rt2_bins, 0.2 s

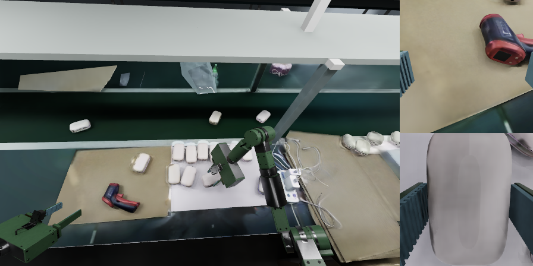R 592 -181 79, -10 32 -94, 96 29 0, 57. L 483 356 109, 66 -35 -67, -33 -93 16, 86. Camera 364 -77 745, 57 -7 -82, -6 -100 5

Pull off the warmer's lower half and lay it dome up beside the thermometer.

0 120 157 142 165 133 120 206 132 106 141 110 106 94 0
